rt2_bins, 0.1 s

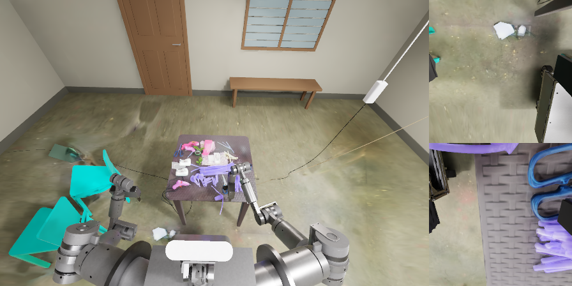R 512 -160 59, -5 1 -100, 100 -3 -5, 96. L 426 533 120, 5 1 -100, -1 -100 -1, 96. Camera -127 -32 1306, 68 0 -73, 1 -100 2

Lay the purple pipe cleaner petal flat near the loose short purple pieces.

0 127 143 129 124 126 148 0 128 128 128 128 128 128 0
